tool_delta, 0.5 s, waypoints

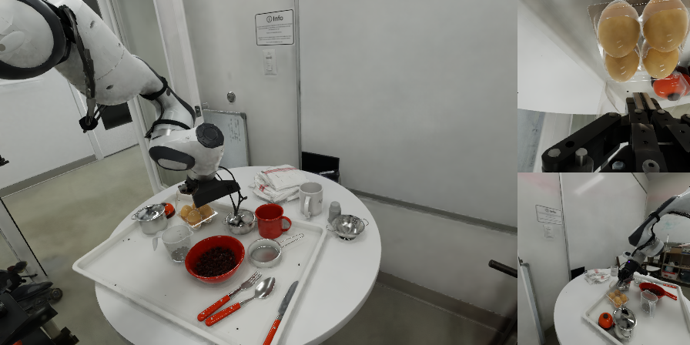R -260 471 809, -36 76 54, -83 0 -56, 0. Camera 598, -4 46 89, 100 9 0

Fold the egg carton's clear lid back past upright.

R438519523494512494500
